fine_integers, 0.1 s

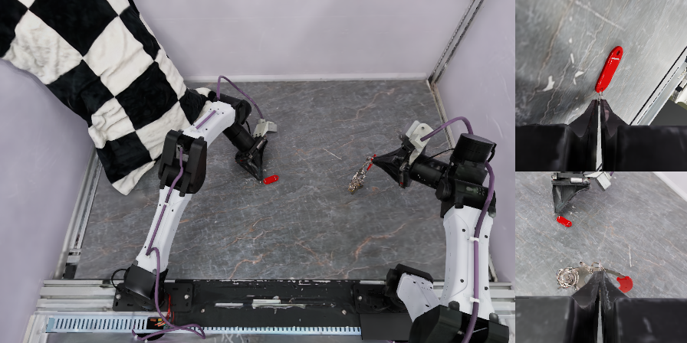R 264 -243 253, 61 75 -26, 79 -60 12, 1. L 355 35 19, -40 -61 -68, -35 -59 73, 1. Camera -164 9 963, 49 3 -87, 1 -100 -3
26439,-24310,25339,-19149,-10589,-15500,132,35545,3472,1907,22558,-6396,-2997,131

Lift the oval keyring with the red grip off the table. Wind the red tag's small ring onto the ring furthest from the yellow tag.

26428,-24304,25328,-19149,-10590,-15500,0,35656,3469,1900,22586,-6448,-2889,644
